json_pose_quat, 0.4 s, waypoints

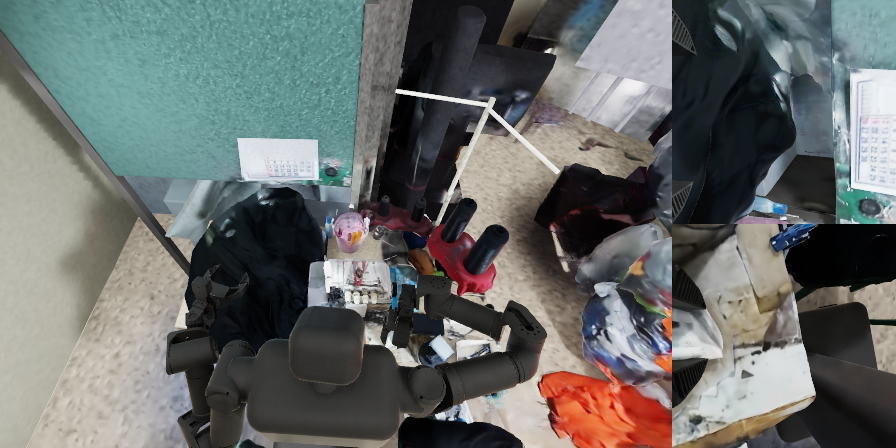R 201 -217 14, -33 7 -94, 20 98 0, 40. L 373 343 188, 94 -24 -26, -25 -97 0, 94. Camera -129 -23 1232, 56 2 -83, 6 -100 1
{"right": {"position": [0.201, -0.217, 0.014], "rotation": [0.172, -0.098, -0.980, -0.017], "gripper": 0.040}, "left": {"position": [0.373, 0.343, 0.188], "rotation": [0.076, 0.787, -0.100, 0.605], "gripper": 0.094}}

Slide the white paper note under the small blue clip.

{"right": {"position": [0.161, -0.219, 0.076], "rotation": [0.167, -0.233, -0.957, -0.041], "gripper": 0.036}}
